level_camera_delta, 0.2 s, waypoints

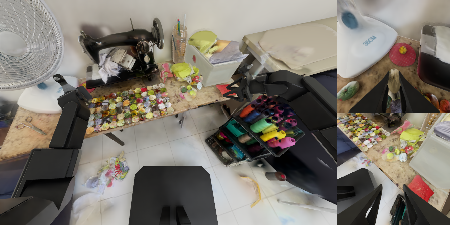R 264 400 339, -64 69 35, 48 0 87, 48. L -451 452 364, -48 60 65, 79 -4 62, 19. Base. Camera 500, 0 87 50, 100 0 0

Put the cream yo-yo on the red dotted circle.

R500500500500500500501 L506498510502517502487 B500500500
